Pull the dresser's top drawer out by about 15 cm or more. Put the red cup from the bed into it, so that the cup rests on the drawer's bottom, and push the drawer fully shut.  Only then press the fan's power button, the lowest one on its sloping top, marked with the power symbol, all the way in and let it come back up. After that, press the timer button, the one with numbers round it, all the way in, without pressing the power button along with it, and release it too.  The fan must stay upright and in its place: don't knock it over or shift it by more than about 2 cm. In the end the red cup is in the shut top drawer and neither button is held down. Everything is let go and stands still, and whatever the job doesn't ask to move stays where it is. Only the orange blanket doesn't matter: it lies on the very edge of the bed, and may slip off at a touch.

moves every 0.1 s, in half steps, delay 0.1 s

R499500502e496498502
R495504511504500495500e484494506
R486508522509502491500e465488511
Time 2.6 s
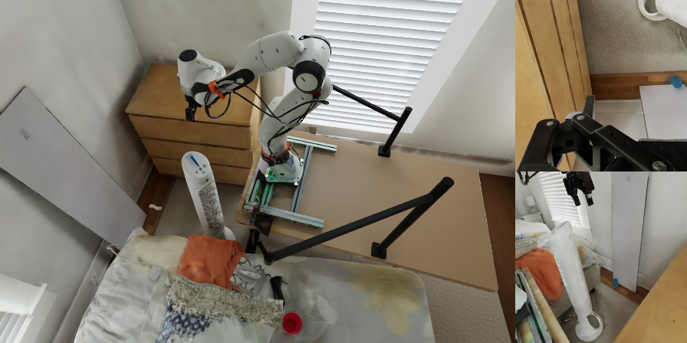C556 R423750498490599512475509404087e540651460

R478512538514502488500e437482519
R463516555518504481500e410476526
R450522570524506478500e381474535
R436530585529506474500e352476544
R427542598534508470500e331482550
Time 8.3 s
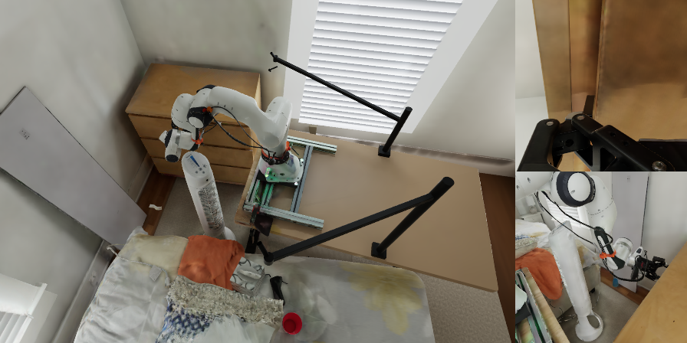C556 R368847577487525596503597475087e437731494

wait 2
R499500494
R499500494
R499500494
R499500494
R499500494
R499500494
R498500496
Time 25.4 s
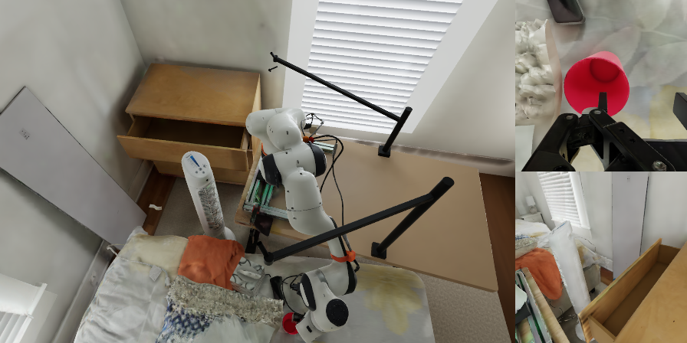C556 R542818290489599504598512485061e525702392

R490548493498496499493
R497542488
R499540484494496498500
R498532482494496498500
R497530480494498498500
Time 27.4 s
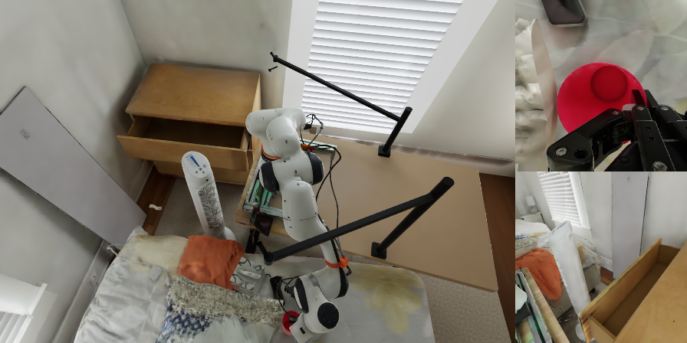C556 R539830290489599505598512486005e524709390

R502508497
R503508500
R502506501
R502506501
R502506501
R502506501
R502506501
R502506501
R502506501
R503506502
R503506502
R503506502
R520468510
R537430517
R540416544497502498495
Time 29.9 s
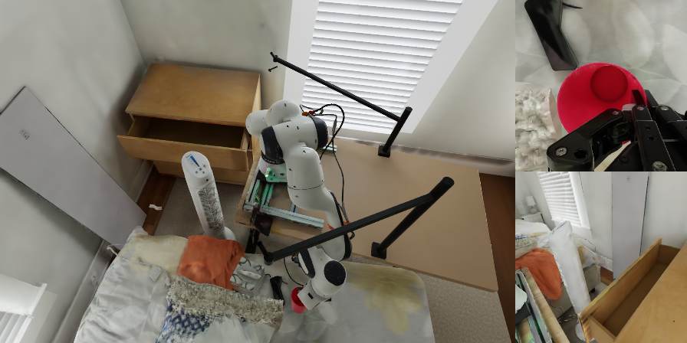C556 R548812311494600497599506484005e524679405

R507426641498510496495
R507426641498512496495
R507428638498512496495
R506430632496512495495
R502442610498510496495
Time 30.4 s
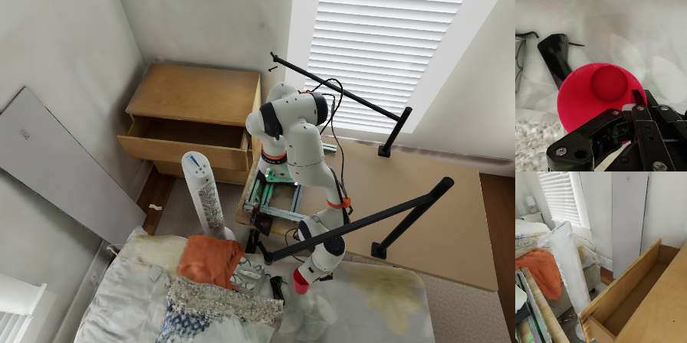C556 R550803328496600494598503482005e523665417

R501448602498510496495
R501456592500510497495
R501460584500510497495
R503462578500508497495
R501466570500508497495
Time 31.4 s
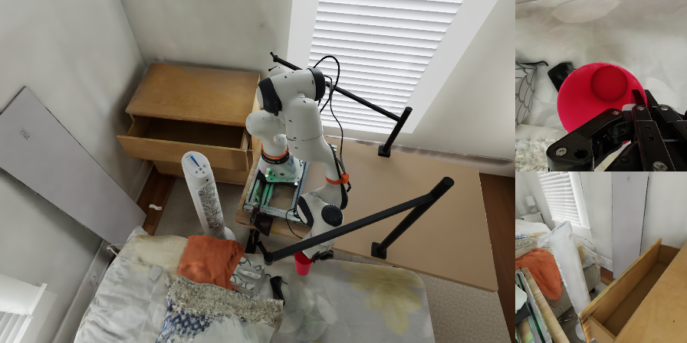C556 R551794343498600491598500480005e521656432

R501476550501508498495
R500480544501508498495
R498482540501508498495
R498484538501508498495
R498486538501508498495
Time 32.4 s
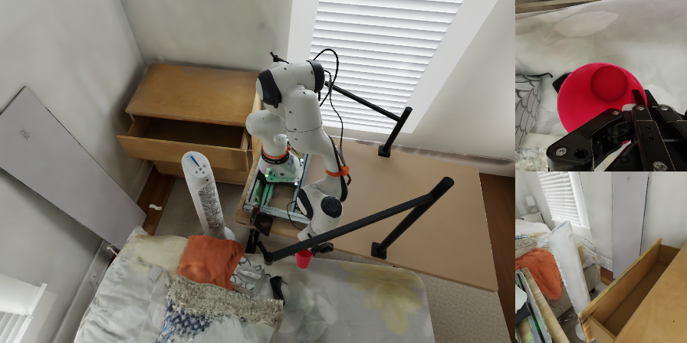C556 R551792349499600491597499477005e521653438

hold
R501504496
R501504496
R502504494
R502504494
R502504494
R502504494
R502504494
R502504494
R501504496
R501502496
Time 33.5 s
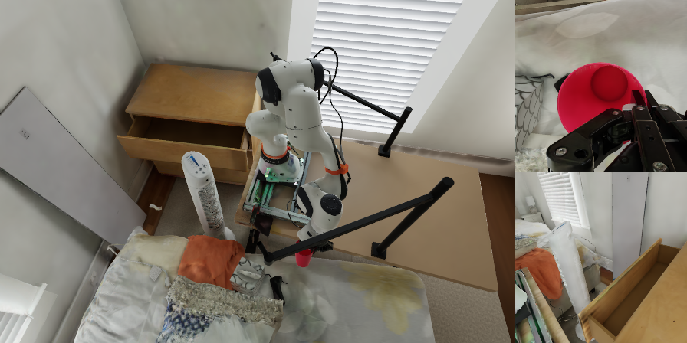C556 R551791350499600491597499476005e521652439

hold
hold
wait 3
R479492495499504502495e495498506
R430468477499514504495e483492517
R357434456498532506495e467486535
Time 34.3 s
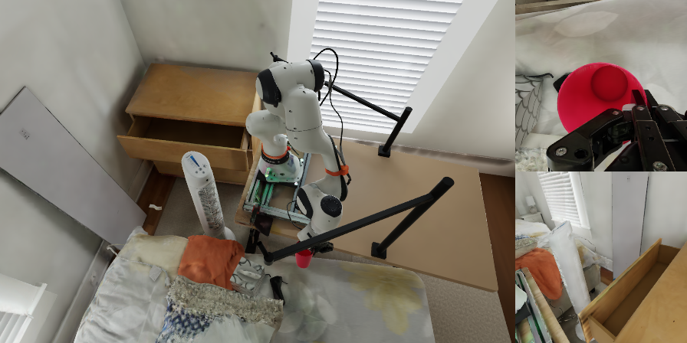C556 R551791349499600491597499475005e520652439

R272392447495550506495e454478560
R312404463496540505495e464478560
R272380484496548505495e467476580
R240358515496558505495e473476596
R299386523498544503495e483480579
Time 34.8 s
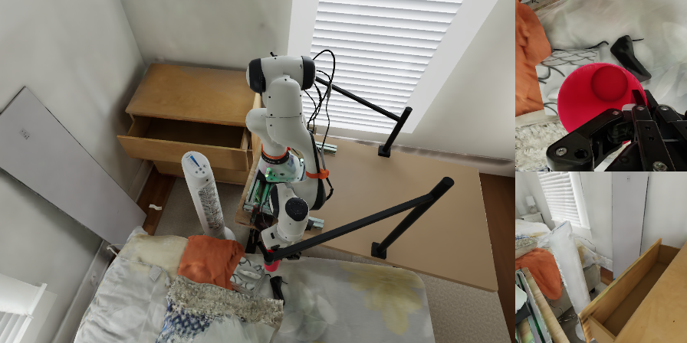C556 R514776340493599492586502449005e513650445

R263366551496554502495e489482593
R255356587496560499495e500484599
R317390576497546500495e506488578
R312382601496548499495e515492582
R333386616496546499495e523494578
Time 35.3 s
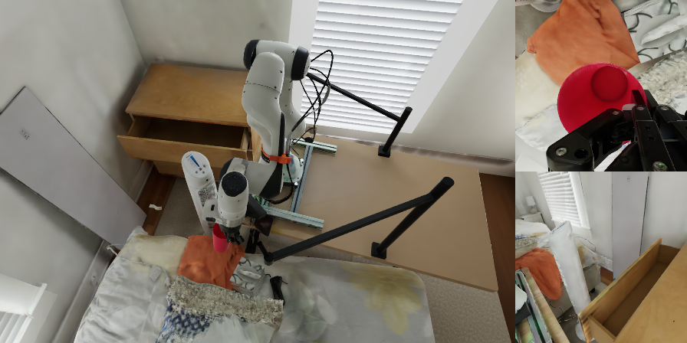C556 R467753349488599493562502421005e511647460

R348392622496544499495e527496571
R388414601496534499495e525498558
R444448563497518498495e519500538
R486478529498506499495
R504494508
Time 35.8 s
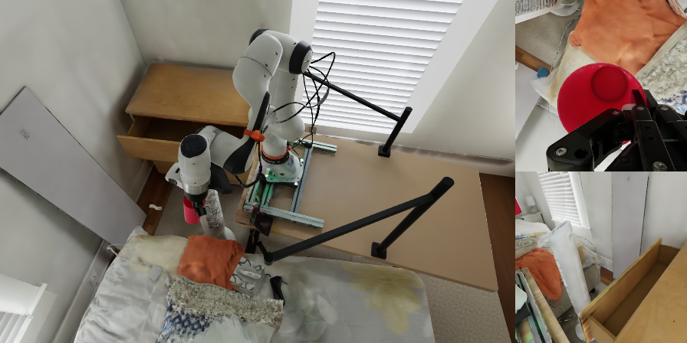C556 R443736367487599494541500409005e514647469

R505500504
R505500504
R504500505
R504500505
R502500504
R502500504
R502500504
R502500504
R502500504
hold
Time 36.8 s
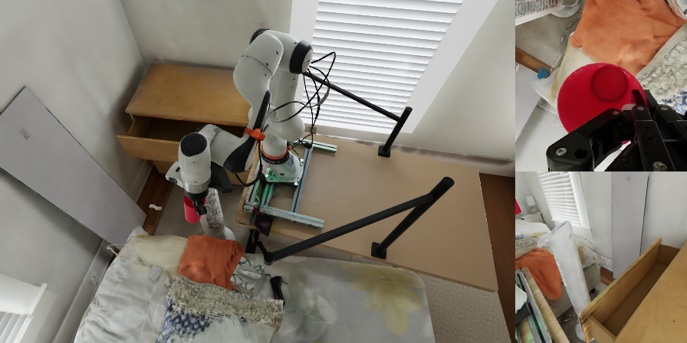C556 R444736367487599495541500409005e514647470

hold
hold
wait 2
R492502501498502499495e497500498
R471506509498510499495e493500490
R439514523500520497495e485500479
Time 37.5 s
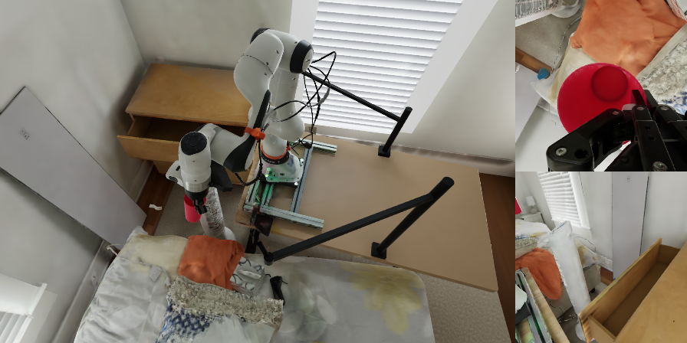C556 R443736368487599494541500409005e514647470

R401526542501534496495e475500467
R363538564502548494495e461502452
R329550587503560492495e443504439
R302560607503572492495e423508432
R285570634501580491495e404514435
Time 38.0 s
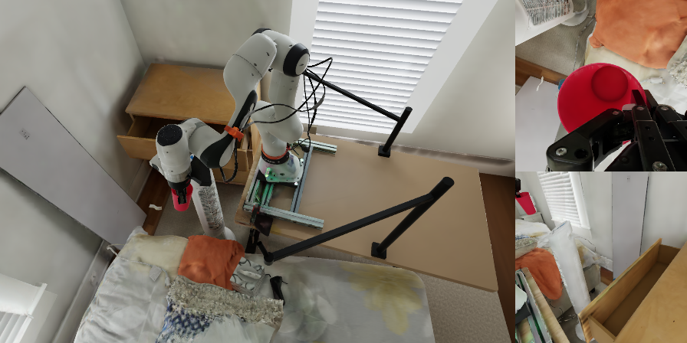C556 R425741382490600498519500402005e511647468

R278580665501588491495e386520443
R337562617500566493495e408518456
R341568642502570494495e400524468
R342574675502580494495e390530482
R334590738500594493495e374538503
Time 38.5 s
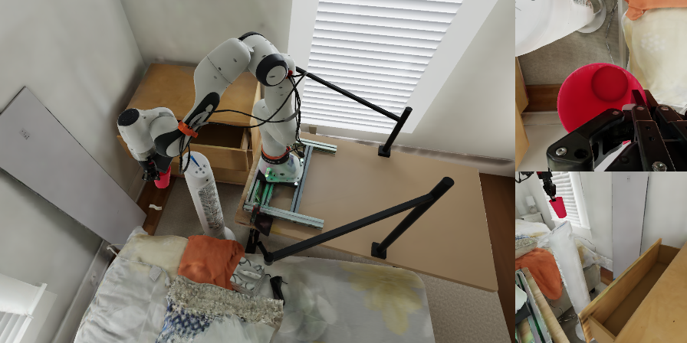C556 R393752414497600502474501404005e497649462

R369574689501572496495e395534506
R378586725499578494495e384542527
R396596750497586493495e382550548
R421574682498566496495e408542539
R435584714497572493495e405550557
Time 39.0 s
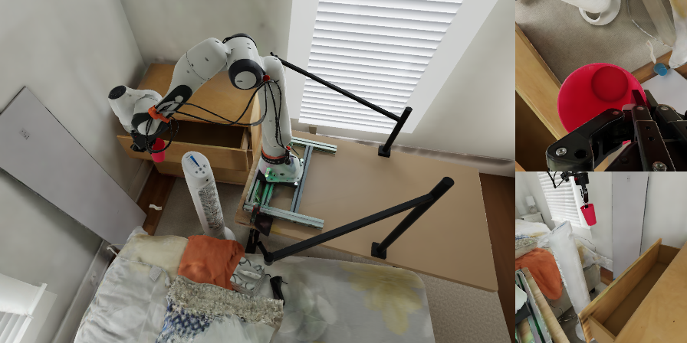C556 R374765460504600502432504427005e482654466

R455592737497578493495e408556577
R475604778497588493495e411564599
R481584708496566495495e430554580
R499588706496566495495e440558587
R513586697498566496495e451558593
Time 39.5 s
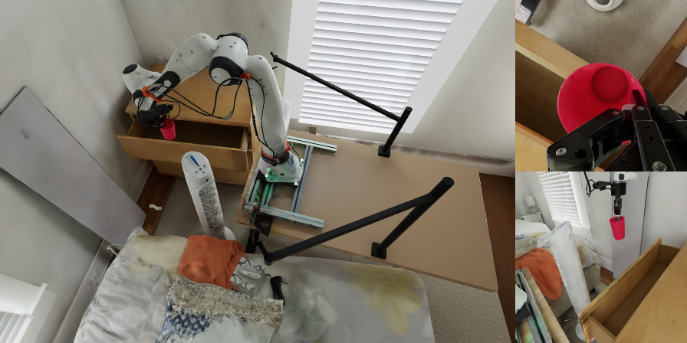C556 R373780507509600498407508464005e470661480

R531588707498570496495e460560600
R544588706497566498495e470560604
R543582679497558498495e477558594
R532568634498548499495e481550578
R510550581498534499495e484540553
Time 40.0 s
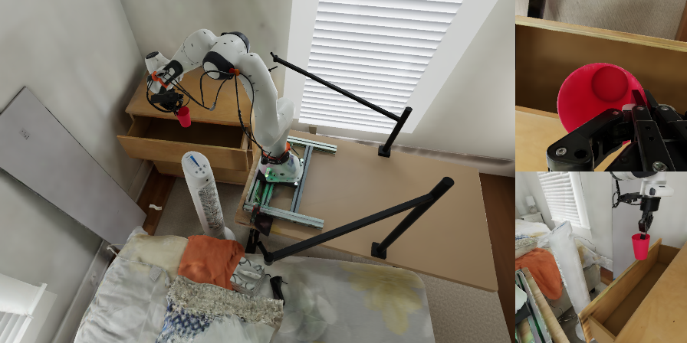C556 R385793545511599492401511501005e466668495

R489534536499522502495e487530532
R476522510500512503495
R474516499500508503495
R476514500502508501495
R480516503502508501495
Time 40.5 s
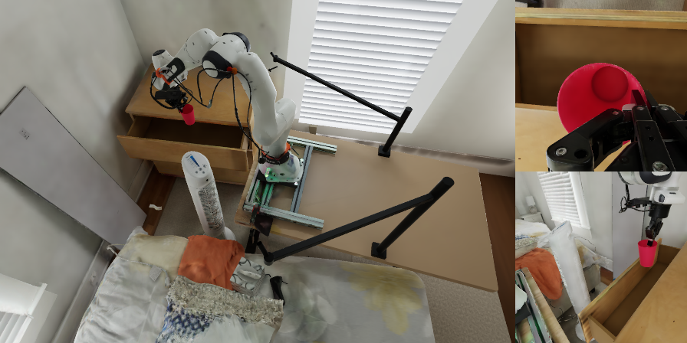C556 R387796552511599490401511509005e466671500

R484516506502508501495
R487516508
R493514507
R495508506
R499502504
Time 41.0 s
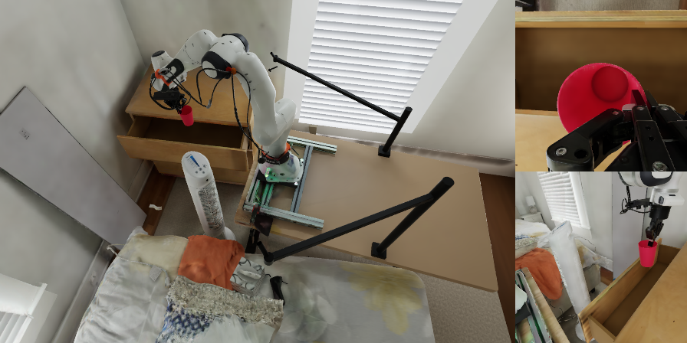C556 R385798552510599490401511513005e465673501

hold
R502496501
R503496500
R503498500
R506498499
R504498501
R504498501
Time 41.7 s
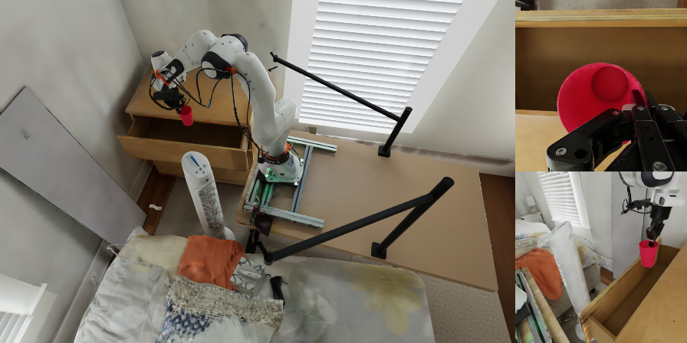C556 R385798553509599490401510513005e464673502

R504498498
R504498498
R504498498
R504498498
R504498498
R504498498
R504498498
R504498498
R504498498
R504528498
R504558498
R501586498
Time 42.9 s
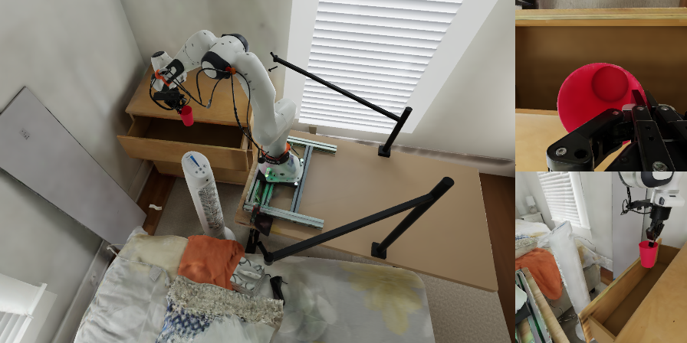C556 R385799553510599490401511513005e464674502

R496578502
R491588506
R488592506
R485602507
R485582507
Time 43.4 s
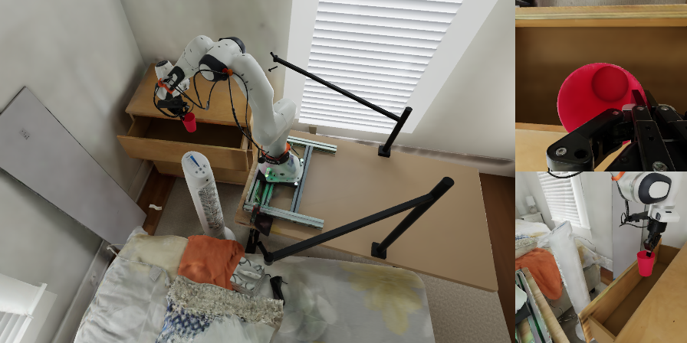C556 R387812552511599490402512513005e461678504

R484586508
R482590512
R479600512
R479582512
R479590512
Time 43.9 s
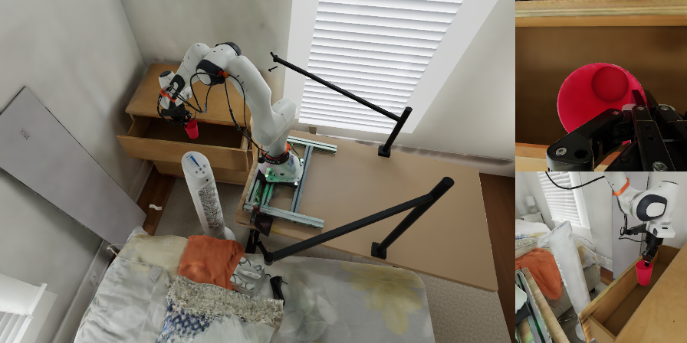C556 R388827551511599490402512513005e456686507

R478594514
R478604514
R481586513
R481592513
R481590513
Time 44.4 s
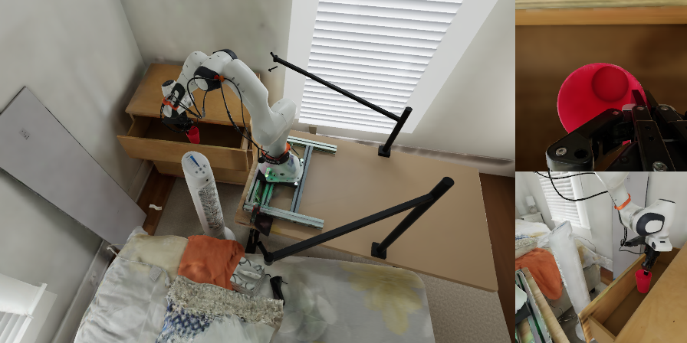C556 R388841551511599490402512513005e452696510

R479590512
R482586512
R482568512
R482558512
R482550512
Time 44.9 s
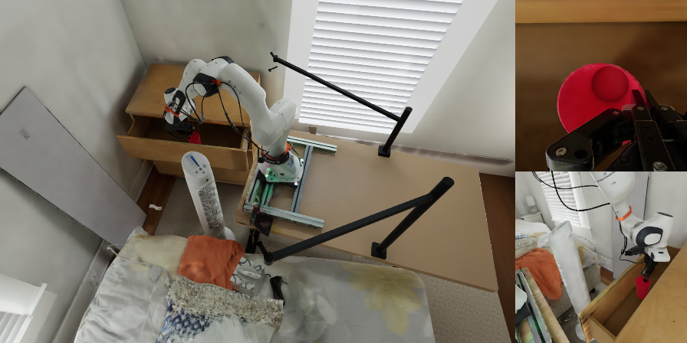C556 R388853551511599490402512513005e450705512

R482546512
R483540510
R486538509
R486538509
R487538508
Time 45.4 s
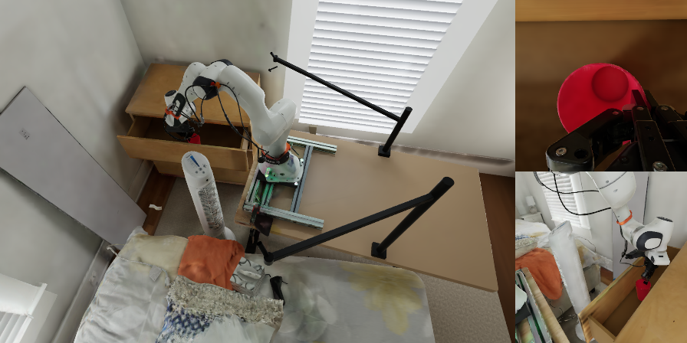C556 R387857552511599490402512513005e449709513

R487540508
R489540509
R489536509
R489530509
R489524509
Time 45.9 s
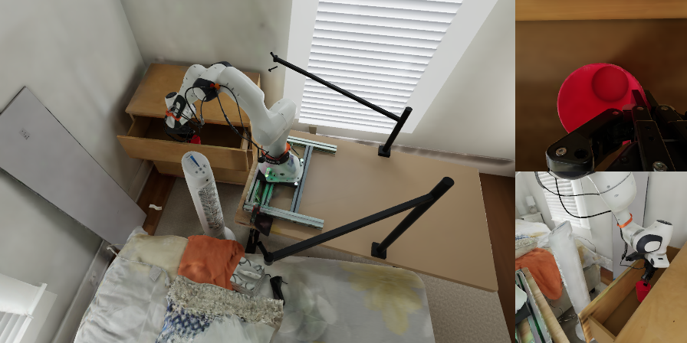C556 R387860552511599490402512513005e448712513

R489520509
R490518507
R491518506
R495514504
R496508502
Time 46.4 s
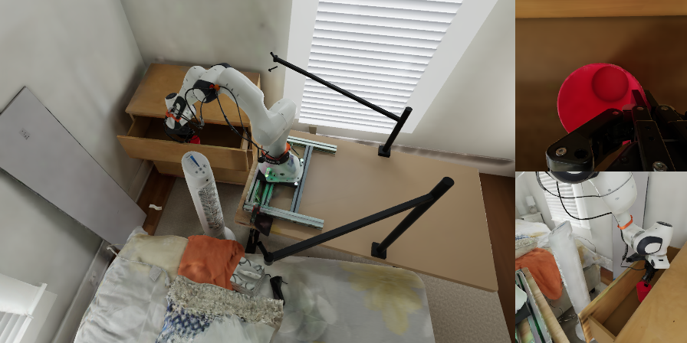C556 R386862552510599490402511514005e448714513

R499504502
R500506500
R500506500
R500506500500498500531
R500504500500498500531
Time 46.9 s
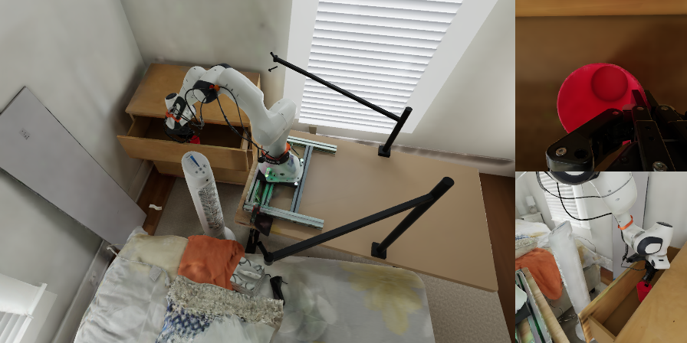C556 R385862553510599491401511513006e448714513

R500504500500498500530
R501502498500498500521
R500496500500500500512
R500492500
R500492500
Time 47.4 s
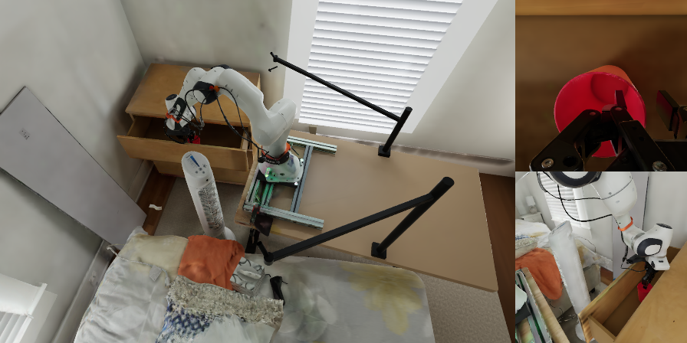C556 R385864553510599491401511512036e448715513

R503492500
R503494500
R504494498
R504494498
R504494498
R504494498
R502446497
R504398495
R504358481502500501500
R508336461505500504500
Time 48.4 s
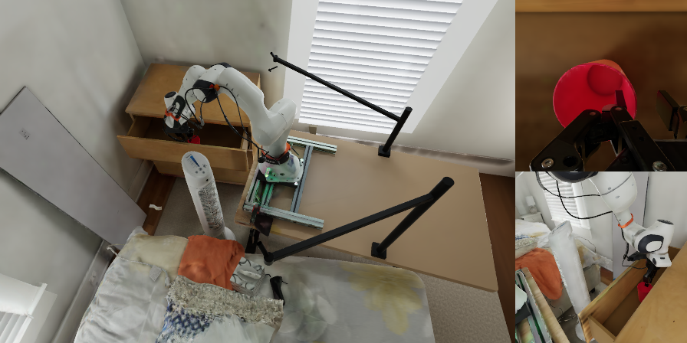C556 R383858554508599492401509512036e448711512

R513336431507502507500
R516344406512502511500
R518384392510504510500
R519420388508504506500
R518450392506506505500
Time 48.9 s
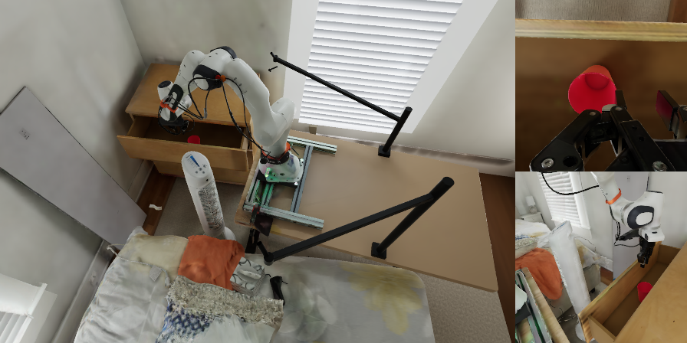C556 R380831543502600498401502511036e453687503

R515472424505506504500
R510488428503504502500
R505498427
R498504417
R497504432
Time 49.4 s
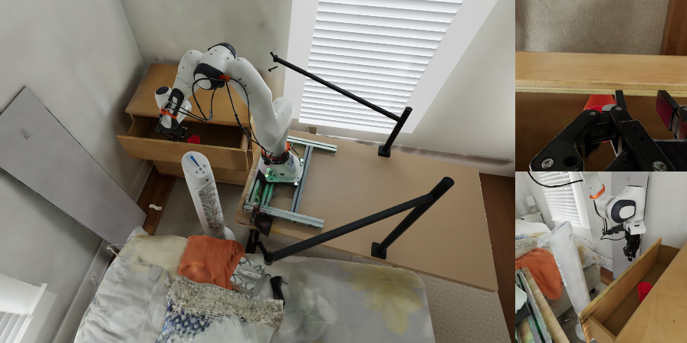C556 R381827527501600499401501511036e455679494

R498530452503504502463
R500556473503504502463
R501570488502506501466
R499592504502504501476
R495604514502504501485
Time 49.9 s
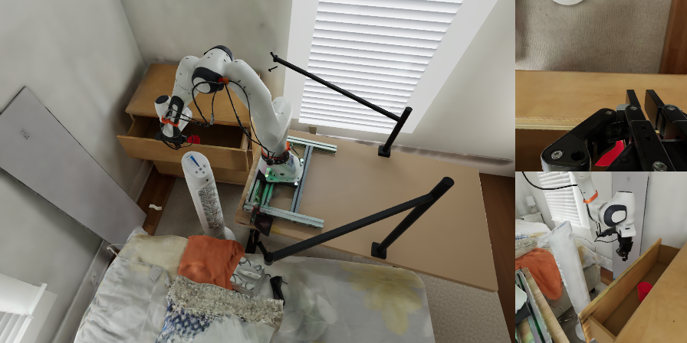C556 R382832518501600500401501511010e452681491

R487588515502504501494
R482564524
R482540532
R481522536503502502500
R485514538
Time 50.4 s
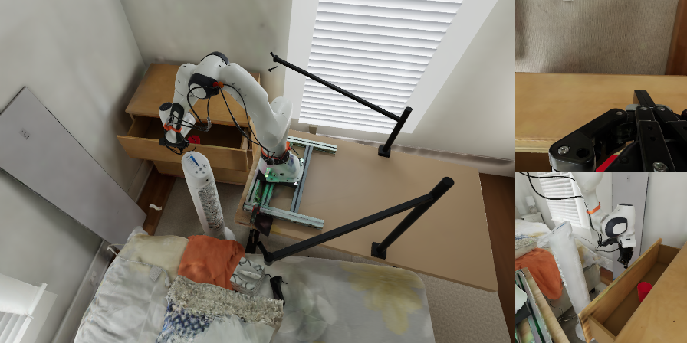C556 R383844520501600501401501513000e448689493

R486514537505500504500
R490514535
R492516546507498500500
R494516560512498501500
R497516589521498498500
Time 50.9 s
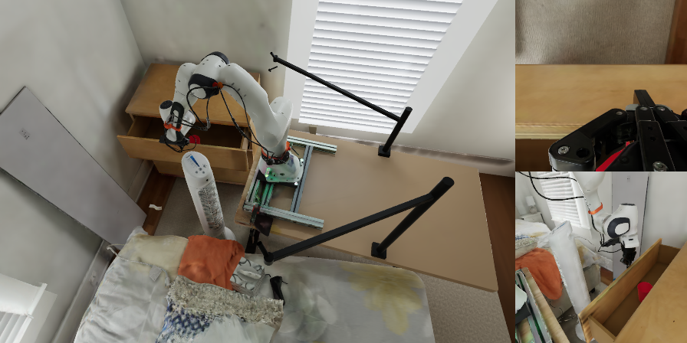C556 R383843525501600502401501514000e447689494

R501516614530498497500
R501516612531498498500
R502516617536500499500
R502514617537500497500
R502514617540500496500
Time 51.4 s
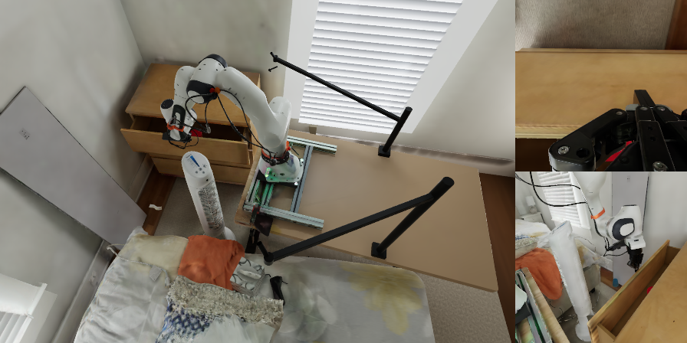C556 R385843540503599517401501513000e445692490

R501514619542500496500
R500516620542498496500
R500516620542498496500
R499516615534498497500
R497516606526498499500
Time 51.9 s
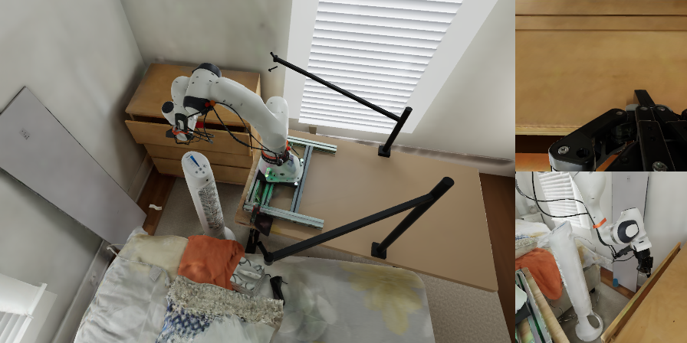C556 R388843558506592538401501514000e440699483

R493516581517498500500
R493516569510498500500
R491516557507496500500
R491518547
R493518544
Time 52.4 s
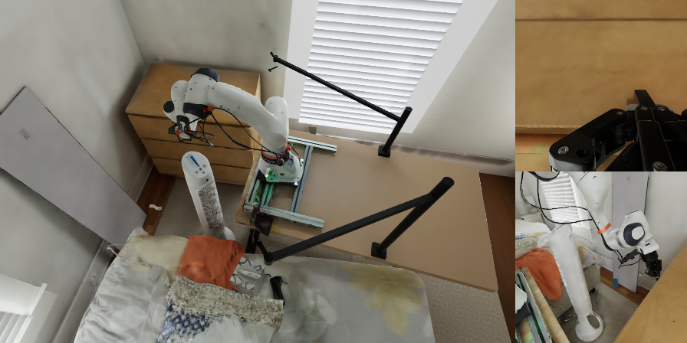C556 R389843569507589545401501514000e438704483

R491518543
R492518541
R493516547
R496516554
R497516559
R498516565
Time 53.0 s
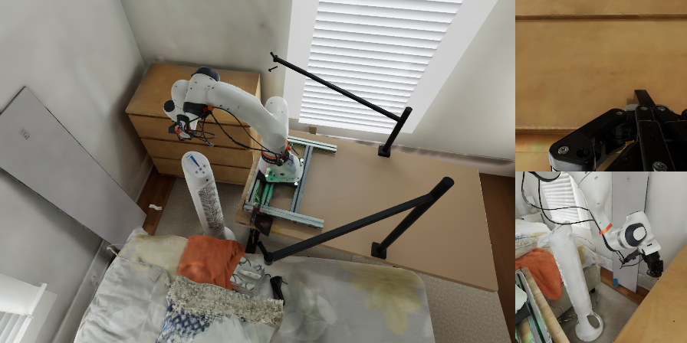C556 R388843570507589545401500515000e438705484

R499514566
R500514564504496498500
R502512566506496499500
R503512564506496499500
R503512564506496499500
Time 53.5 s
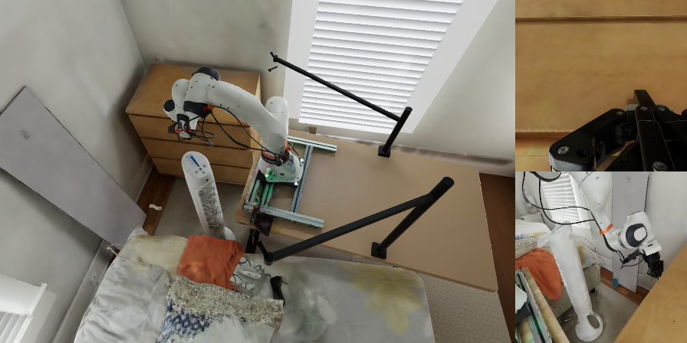C556 R388844570506589544401500515000e438704485

R503512564506496499500
R503512564506496499500
R503512564506496499500
R500510534506496499500
R496510505506496499500
R493510475506496499500
R491510474506496499500
R499476453498486499500
R510442438491476499500
R524402433486466499500
R534368433478458499500
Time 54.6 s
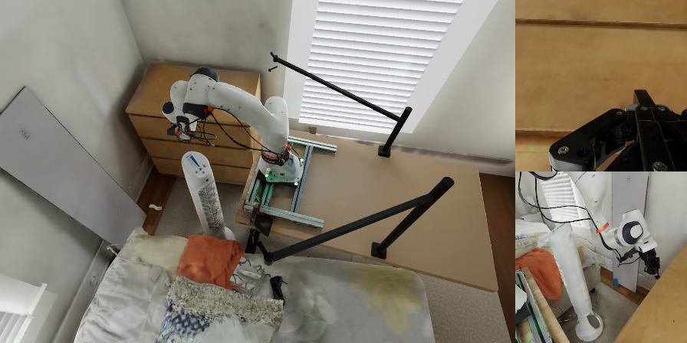C556 R386840565504589546400500508000e439701482

R531394443480466500500
R524430453483478500500
R516468467489486502500
R509496474493490500500
R504508481496492499500
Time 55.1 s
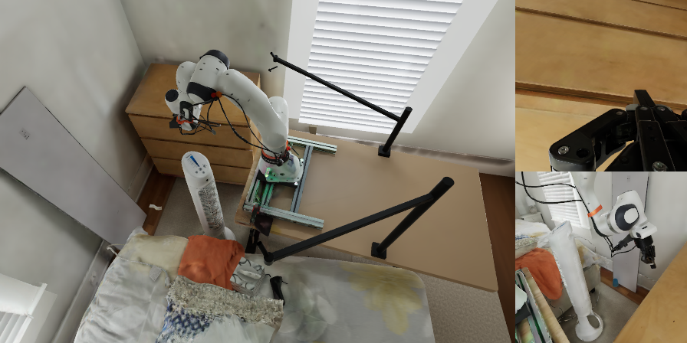C556 R390824560498592539400500495000e448683483

R499510484496492499500
R497506493497494500500
hold
R499496504
R499494502
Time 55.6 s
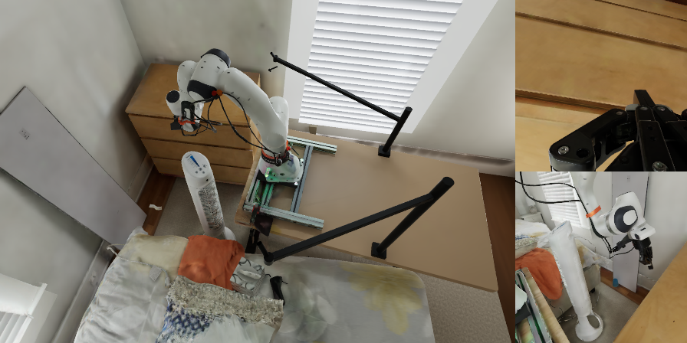C556 R391826557497593538400500492000e449683484

R498496499
hold
hold
hold
hold
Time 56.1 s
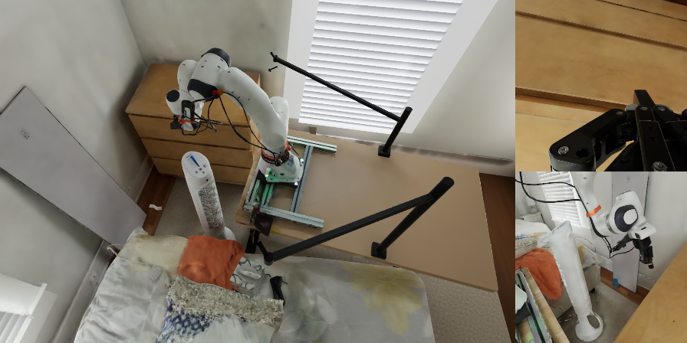C556 R390825557496593537400500491000e450682485

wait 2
R497496493e501496496
R489482475497494498500e510484490
R478462445494484495500e521466481
R468438408489472492500e539442469
R464412368485462487500e561420460
R466386332480452483500e581402452
R475366302477442484500e605390450
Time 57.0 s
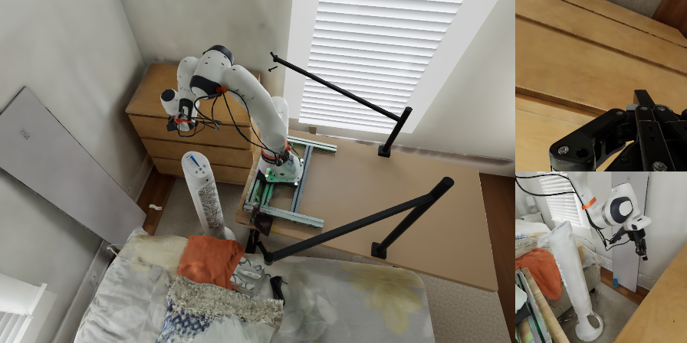C556 R384817545494594533403502475000e454675481

R493350278474432481500e628386449
R516340262474424481500e647388453
R528384328481444486500e614420469
R545380325481438486500e628428474
R565378318481428486500e641436478
